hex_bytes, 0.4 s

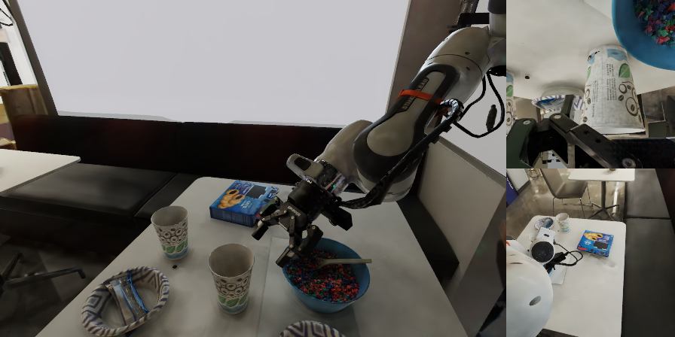R 22 364 392, -66 64 -38, 49 -1 -87, 88. Camera 461, 0 41 91, 100 1 0

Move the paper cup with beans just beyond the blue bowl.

806807801800800800000
